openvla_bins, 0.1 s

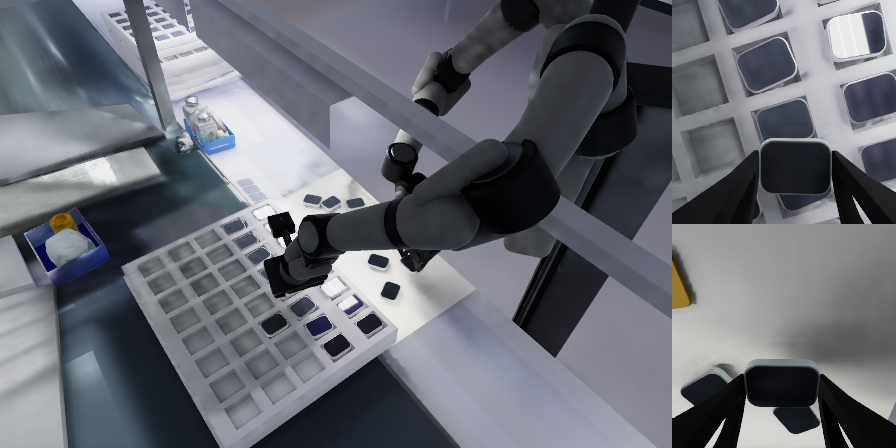R 170 81 1059, 0 70 71, 58 58 -57, 47. L -84 111 923, -15 35 92, 93 -26 25, 47. Camera 846, 0 -70 -71

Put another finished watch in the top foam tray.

129 130 128 128 125 126 116 121 130 127 128 123 122 116
